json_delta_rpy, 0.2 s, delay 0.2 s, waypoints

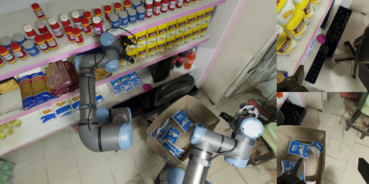R 373 -368 787, 50 0 -87, -2 -100 -2, 88. L 373 366 764, 45 -1 -89, 1 -100 2, 87. Camera -184 -175 1634, 40 32 -86, 63 -78 0

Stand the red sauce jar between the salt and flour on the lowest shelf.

{"left": {"position": {"x": -11.6, "y": 8.9, "z": 35.9}, "rotation": {"roll": 1.2, "pitch": -5.9, "yaw": 11.8}}}
